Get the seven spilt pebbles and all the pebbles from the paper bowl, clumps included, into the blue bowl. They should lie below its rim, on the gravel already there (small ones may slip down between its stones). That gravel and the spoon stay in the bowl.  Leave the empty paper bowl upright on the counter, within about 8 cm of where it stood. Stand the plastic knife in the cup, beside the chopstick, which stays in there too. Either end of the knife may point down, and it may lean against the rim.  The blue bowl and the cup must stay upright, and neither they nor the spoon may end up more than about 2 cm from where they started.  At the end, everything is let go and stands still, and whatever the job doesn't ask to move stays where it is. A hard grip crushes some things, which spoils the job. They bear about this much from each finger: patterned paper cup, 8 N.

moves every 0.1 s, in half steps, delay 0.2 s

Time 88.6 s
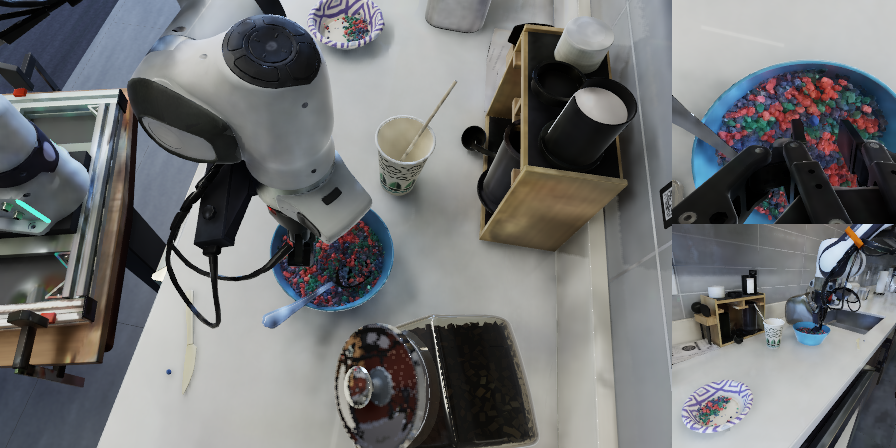C563 R485646317500600500502500600031e389520352

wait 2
R472474477
R445450456
R422450440
R404460435
R395478441
R416492464
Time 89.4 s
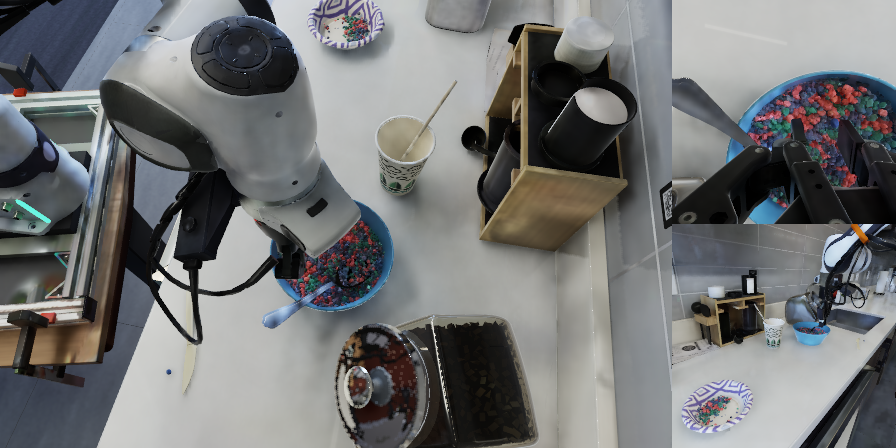C563 R479640307502600500503500600031e383518352

R417500467499496506500
R417502462499496506500
R410502451499496506500
R426500460
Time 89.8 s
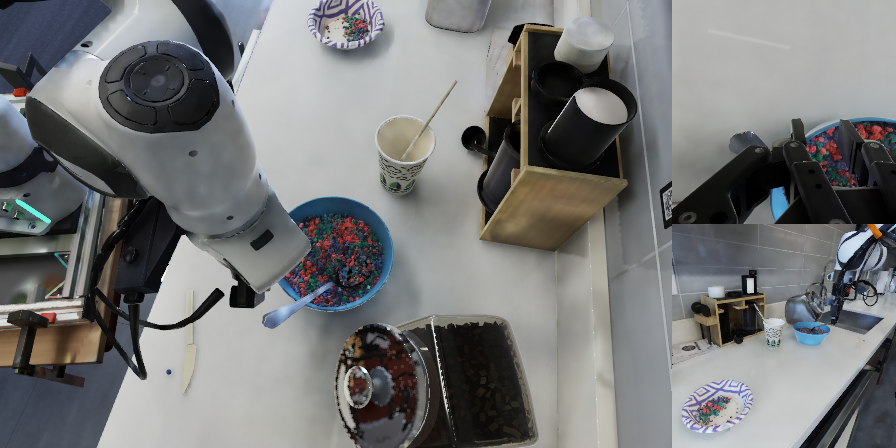C563 R470639302502600501502499600031e377517351

R423500457
R421498457
R413500450
R427500462
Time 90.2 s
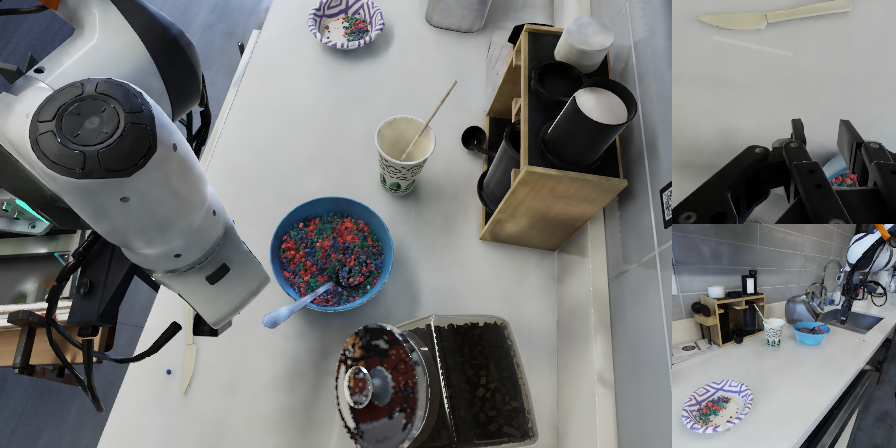C563 R460640293501600501502499600031e373516351

R424504459
R424508459
R417514452
R432512462
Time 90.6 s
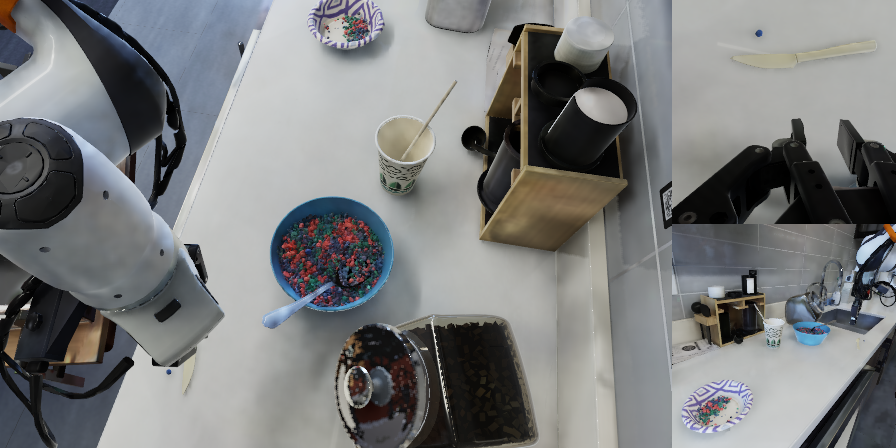C563 R452640286501600501502499600031e370516350

R441532466
R449550468496496500500
R451566469496496500500
R459562475
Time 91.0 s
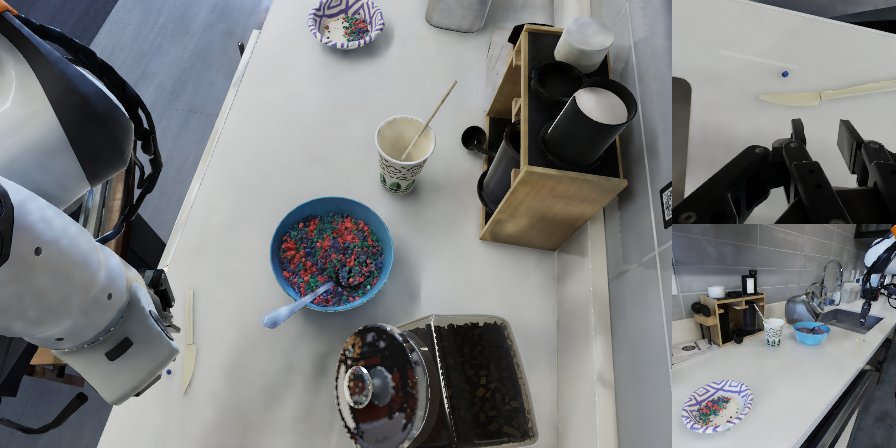C563 R443643280501600502502498600031e369516349

R474564481
R489560488
R497556493
R496552495
